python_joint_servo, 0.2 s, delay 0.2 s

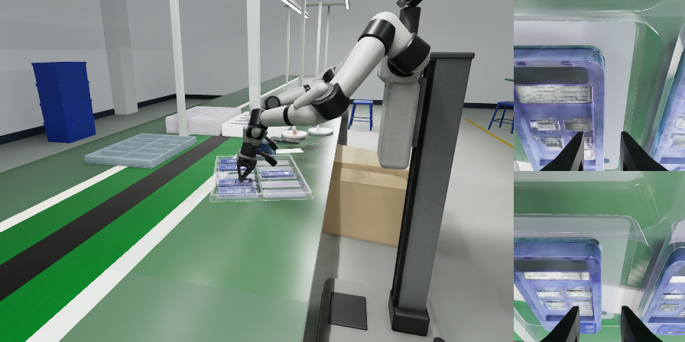R joints -40 27 -45 -69 -123 -47 -8, 570 -147 49, 43 15 -89, -34 94 -1, 21. L joints -36 30 -50 -85 -69 -28 -65, 506 117 39, 25 8 -97, -33 94 -1, 19. Camera 130 1278 477, 25 -91 -32, -96 -26 0
right.servo_j([-0.696, 0.463, -0.787, -1.204, -2.140, -0.813, -0.142])
right.gripper.move(0.021)
left.servo_j([-0.630, 0.526, -0.870, -1.482, -1.202, -0.488, -1.142])
left.gripper.move(0.019)

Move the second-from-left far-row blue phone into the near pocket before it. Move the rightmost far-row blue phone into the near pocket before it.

right.servo_j([-0.740, 0.403, -0.866, -1.058, -2.132, -0.729, -0.098])
left.servo_j([-0.621, 0.498, -0.861, -1.433, -1.233, -0.499, -1.113])
left.gripper.move(0.020)
